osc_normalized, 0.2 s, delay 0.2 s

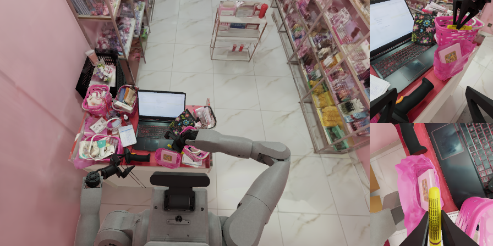R 458 53 197, 3 46 -89, 92 -36 -16, 16. L 347 307 240, 61 -67 -43, -74 -68 0, 89. Camera 30 -6 1318, 48 -1 -88, 3 -100 2

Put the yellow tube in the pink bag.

[-0.051, 0.072, -0.022, -0.002, 0.032, 0.023, 1.00, 0.000, 0.000, 0.000, 0.000, 0.000, 0.000, -0.99]
